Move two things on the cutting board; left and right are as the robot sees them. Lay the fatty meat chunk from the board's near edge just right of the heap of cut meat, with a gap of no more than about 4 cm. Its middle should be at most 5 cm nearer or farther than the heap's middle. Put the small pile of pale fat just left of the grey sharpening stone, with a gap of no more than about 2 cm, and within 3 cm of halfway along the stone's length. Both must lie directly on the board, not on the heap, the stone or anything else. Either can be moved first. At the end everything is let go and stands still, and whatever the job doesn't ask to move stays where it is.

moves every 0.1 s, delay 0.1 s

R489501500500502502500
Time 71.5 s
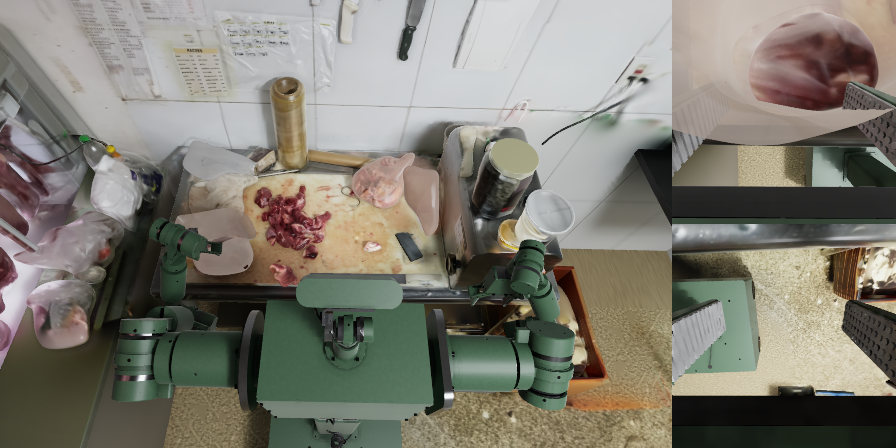C559 R623794355503600499600497497087e650769330 L401792395500595531600500500086e396776337

R477501501501504503500
R462502501502507505500e495497508
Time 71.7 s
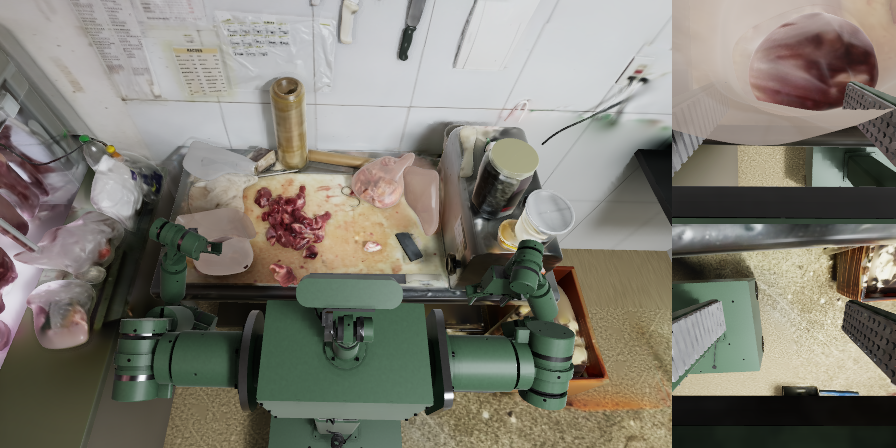C559 R619795355502600499600498494087e649769331 L401792395500595531600500500086e396776337

R452503502502509506500e496495510
R450503502501509506500
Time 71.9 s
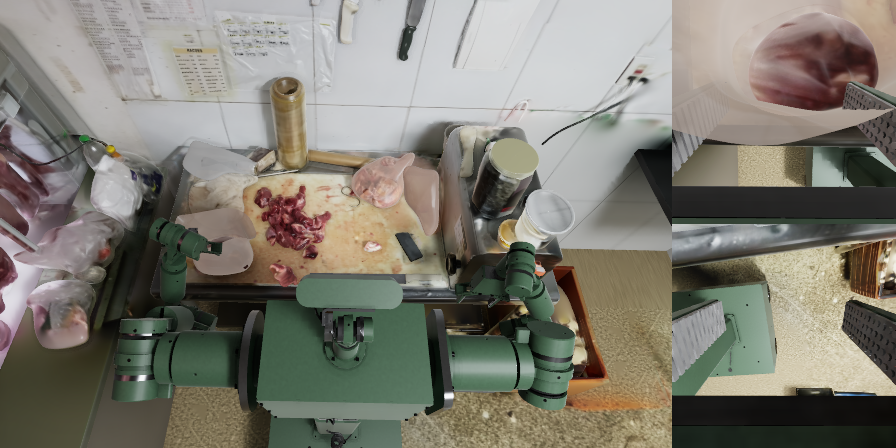C559 R610795356497600500599503487087e647769333 L401792395500595531600500500086e396776337

R444503502502509508500
R444504506502510508495e479503509
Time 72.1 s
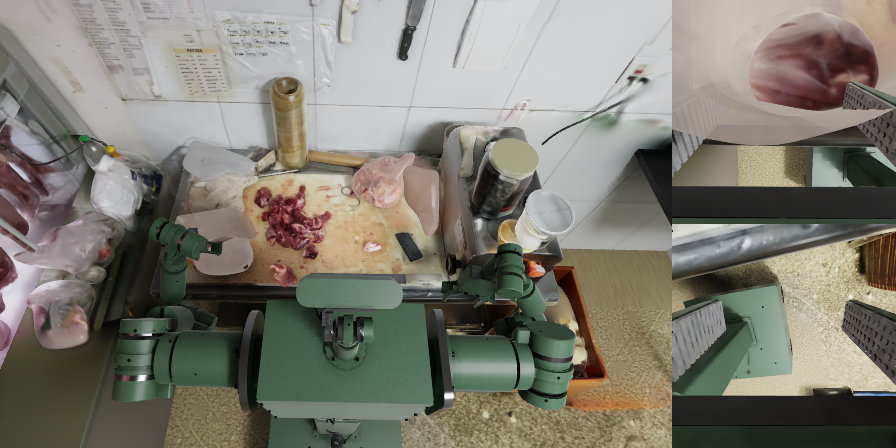C559 R601796356493600501598507482087e644769335 L401792395500595531600500500086e396776337

R444505511502510508495e479502508
R451505518501512505494
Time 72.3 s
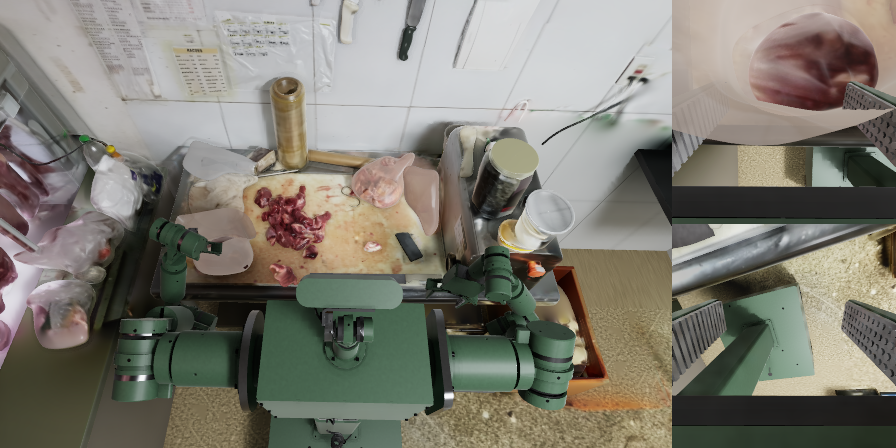C559 R585797359485599505595515473085e637770337 L401792395500595531600500500086e396776337

R455506523500514504500
R461506529499519501500
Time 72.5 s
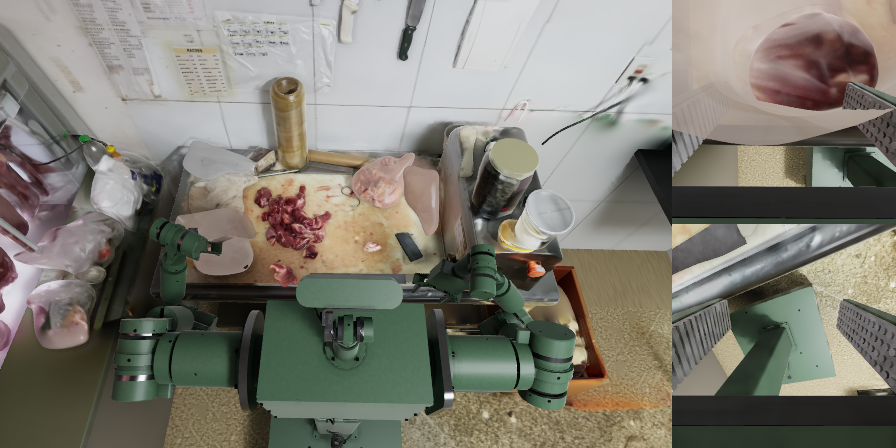C559 R575798363482598507591519463081e632771339 L401792395500595531600500500086e396776337

R468506532497523498500
R470506539496523498500
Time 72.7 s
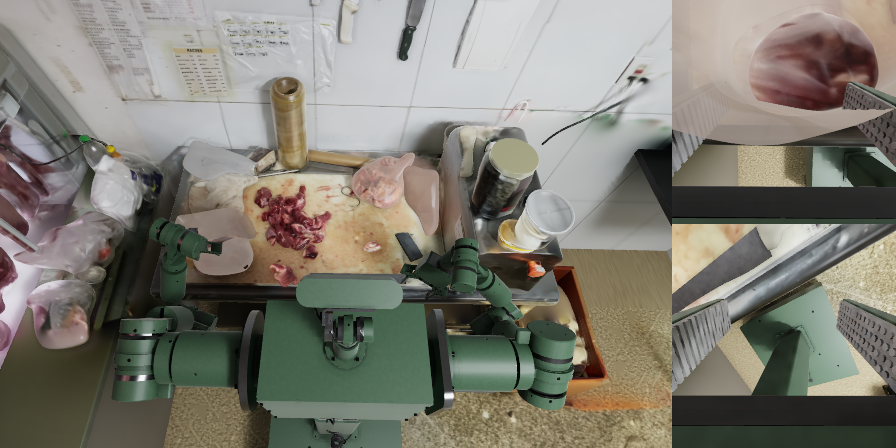C559 R567799370484598508584518448081e625770342 L401792395500595531600500500086e396776337

R472506544496523497500
R474506546497524497500
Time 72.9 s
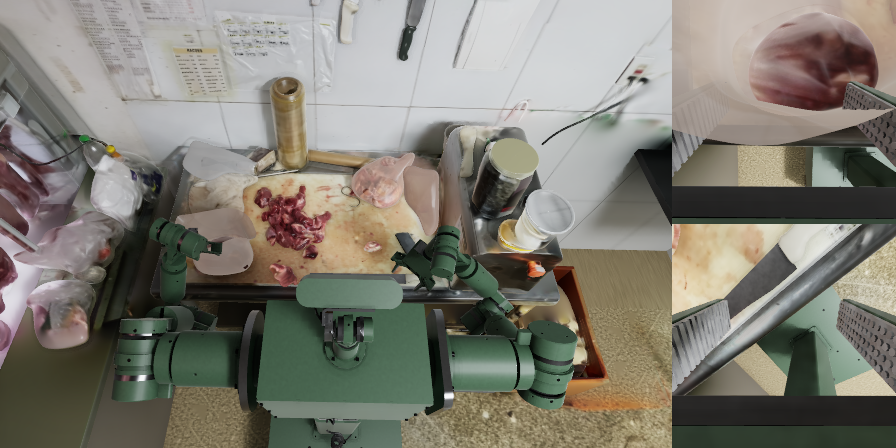C559 R561801379487599508573515433081e618767347 L401792395500595531600500500086e396776337

R474507548497524497500
R473507549497524497495
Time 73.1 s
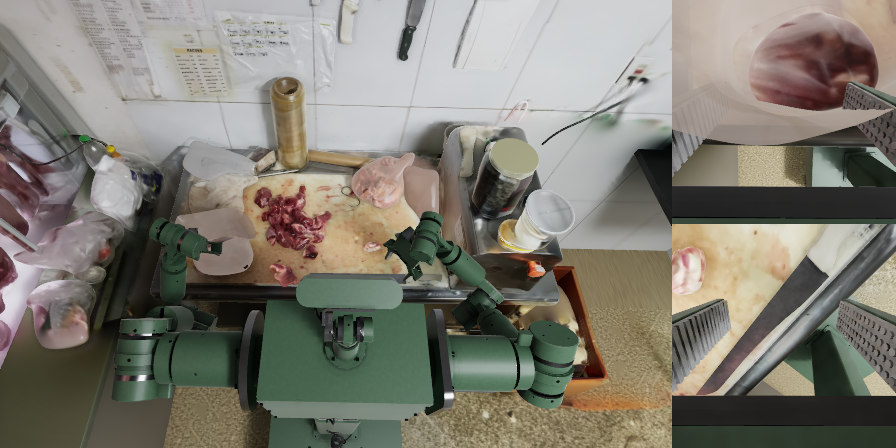C559 R555803390491599507559511420081e611763351 L401792395500595531600500500086e396776337

R474506548497523498495
R476506544497521498495
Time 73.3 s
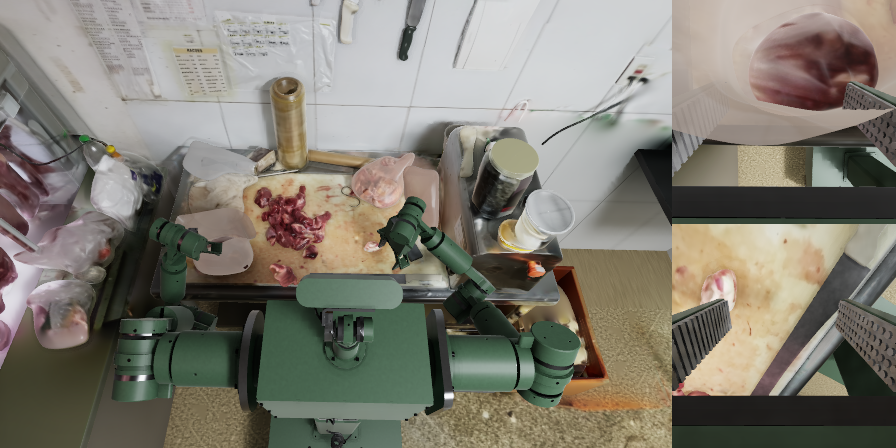C559 R550804398493600507548509412080e605758355 L401792395500595531600500500086e396776337

R477505541497521497500
R483504530498515498500e465472507
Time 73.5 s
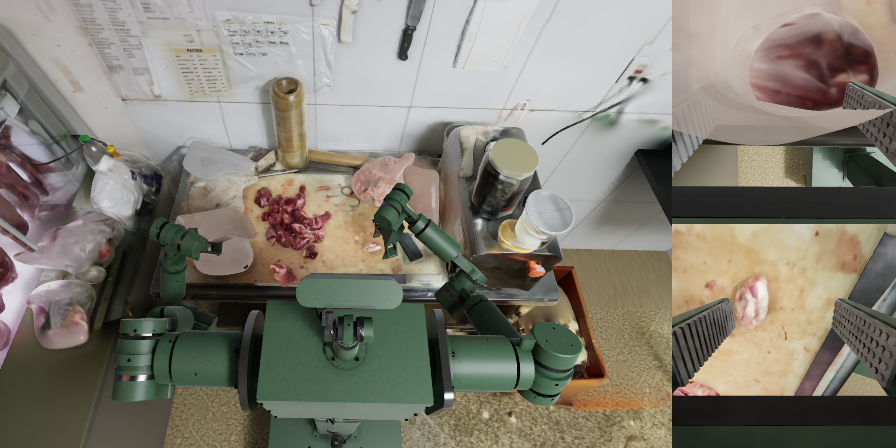C559 R544806410496600505528505404075e596750359 L401792395500595531600500500086e396776337

R489501520499509499500e474480503
R494501509499505499500
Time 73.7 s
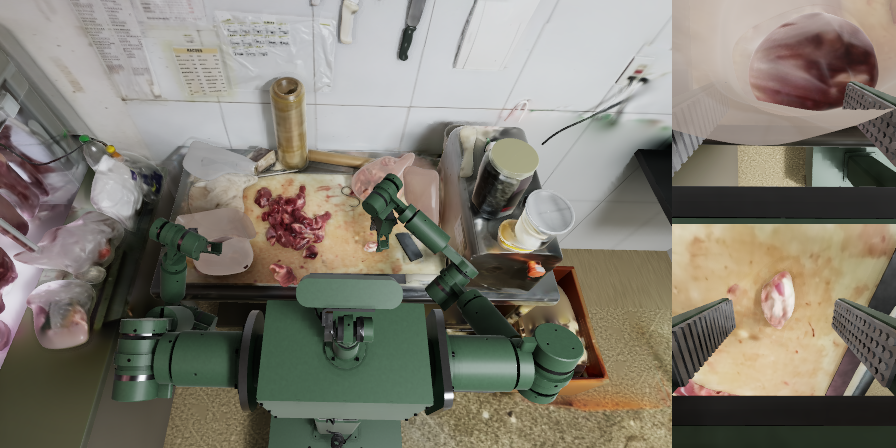C559 R540807416498600504519504402075e589745361 L401792395500595531600500500086e396776337

R499499502
hold
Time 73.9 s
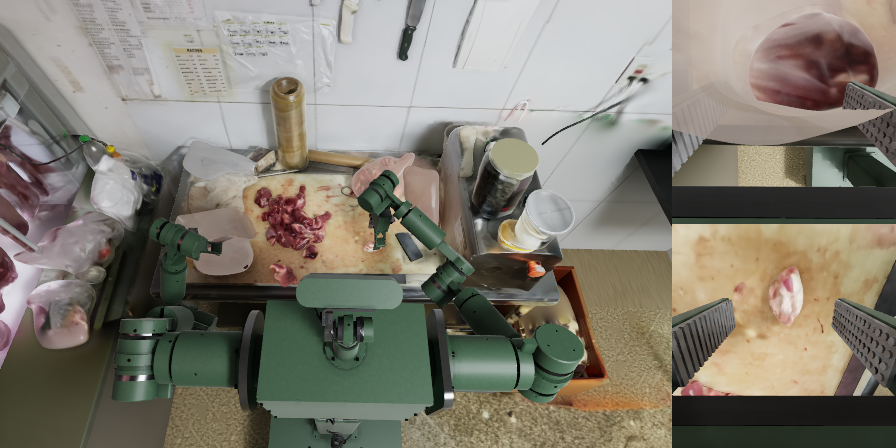C559 R539807418499600503516503401075e587742361 L401792395500595531600500500086e396776337

hold
hold
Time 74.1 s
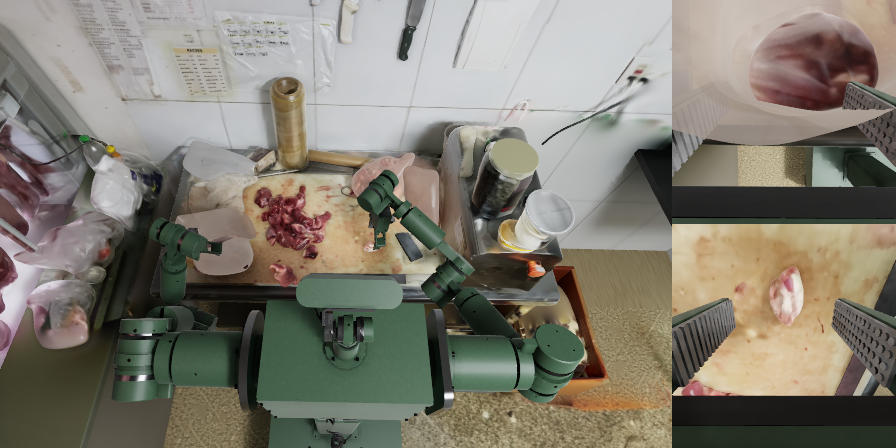C559 R539807418499600503516503401075e587742361 L401792395500595531600500500086e396776337

R502511499499502500493
R503521498498504500493
R503524498499503500494
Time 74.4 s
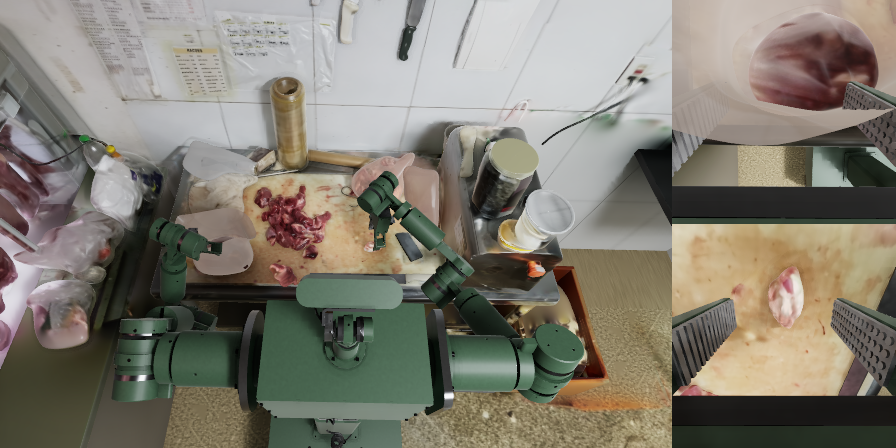C559 R540810418499600502514502401071e587743360 L401792395500595531600500500086e396776337

R501524499
R500521499
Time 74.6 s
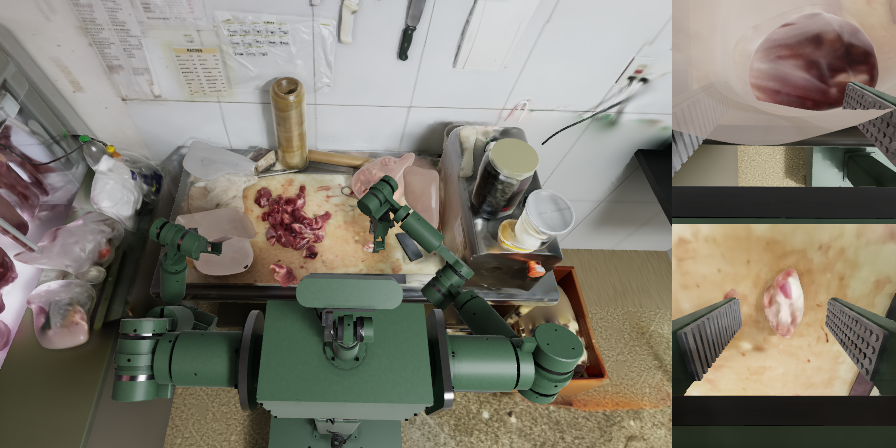C559 R540815417499600502512502401067e587745359 L401792395500595531600500500086e396776337

R501517499
R501509500499499500460
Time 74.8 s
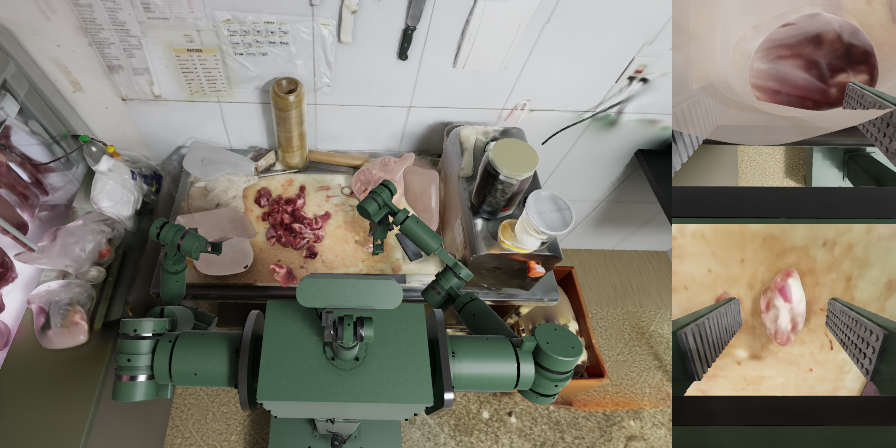C559 R540819417499600502512502401067e587747358 L401792395500595531600500500086e396776337

R501502500499499500460
R500499500500500500466
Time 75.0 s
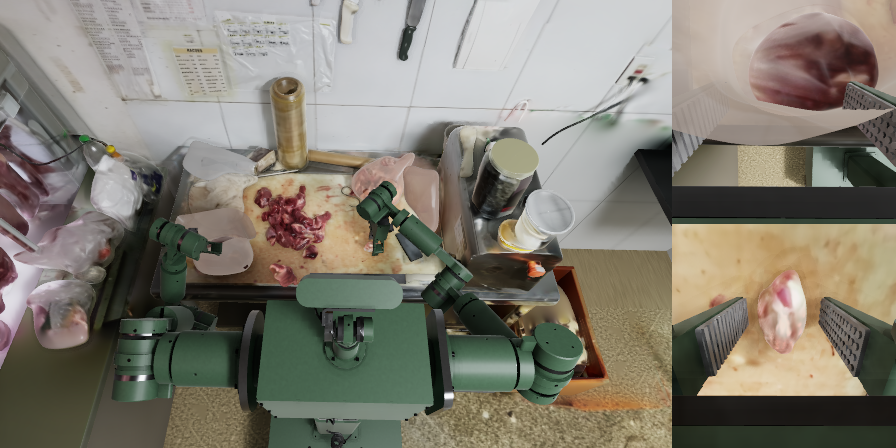C559 R540821417499600501513501401058e587747358 L401792395500595531600500500086e396776337

R500500500500500500486
R500500500500500500494
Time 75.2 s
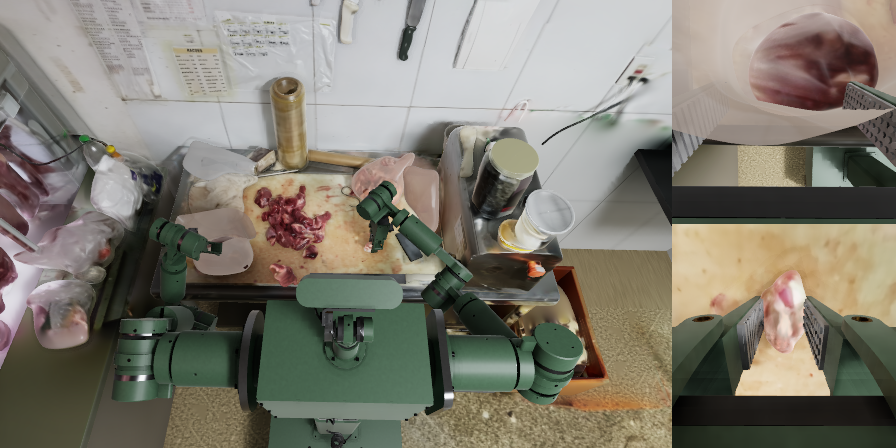C559 R540820417498600501513501401030e587747358 L401792395500595531600500500086e396776337

R500500500500500499494
R500500500500500500494
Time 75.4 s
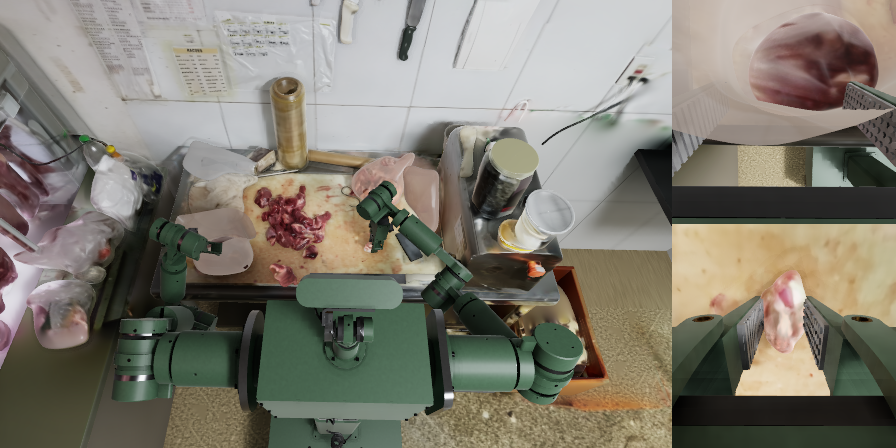C559 R540820417499600501513501401030e587747358 L401792395500595531600500500086e396776337

R500500500500500500504
hold
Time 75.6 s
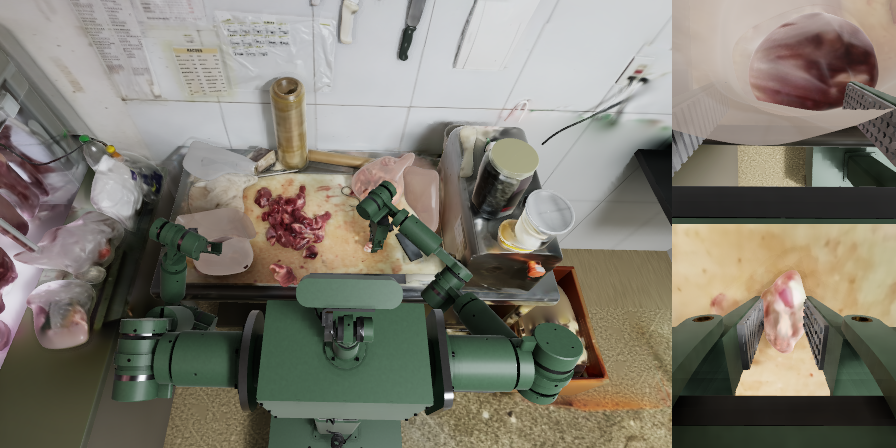C559 R540820417499600501513501401030e587747358 L401792395500595531600500500086e396776337

hold
hold
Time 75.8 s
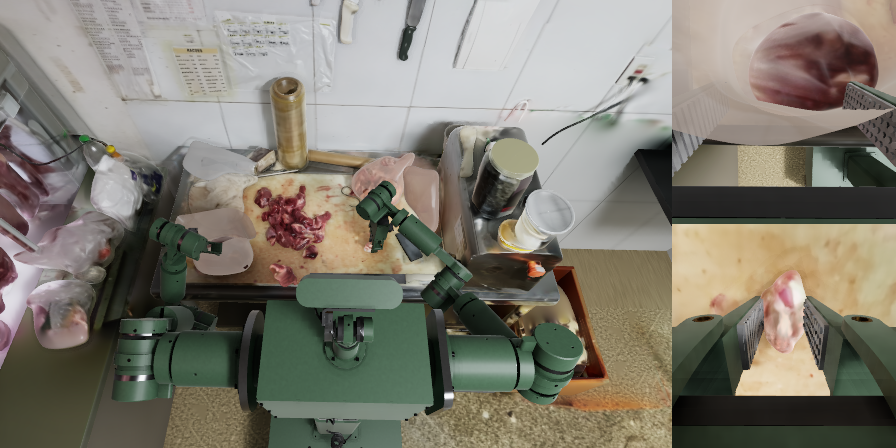C559 R540820417499600501513501401030e586747358 L401792395500595531600500500086e396776337

hold
R500491500
R501483500501500500500
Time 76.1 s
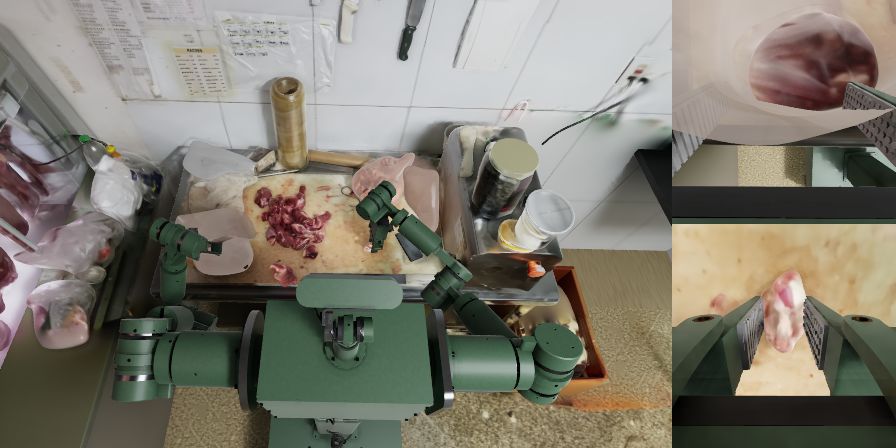C559 R540820417499600501513501401030e587746358 L401792395500595531600500500086e396776337

R503480501
R505480501
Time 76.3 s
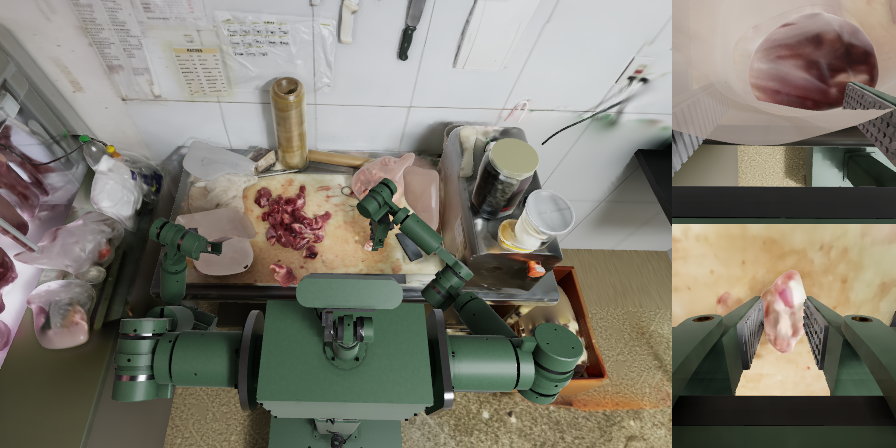C559 R541816417499600502513502401030e587746359 L401792395500595531600500500086e396776337

R502489501
R500498501
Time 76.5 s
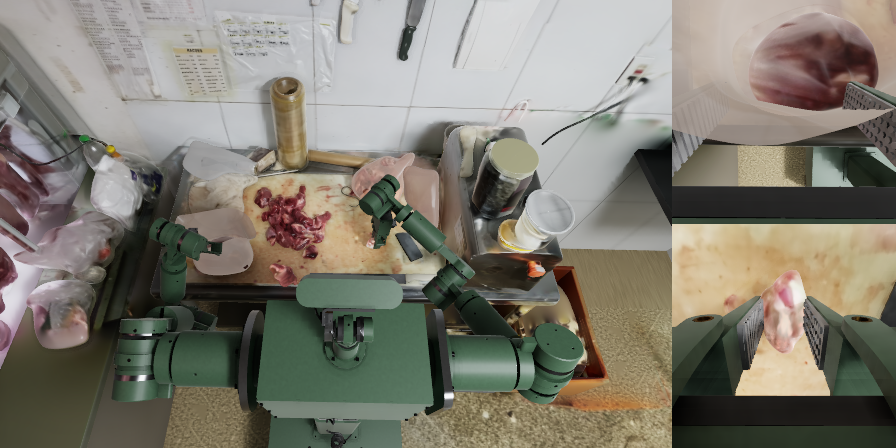C559 R542812417499600502513502401030e588745360 L401792395500595531600500500086e396776337

hold
hold
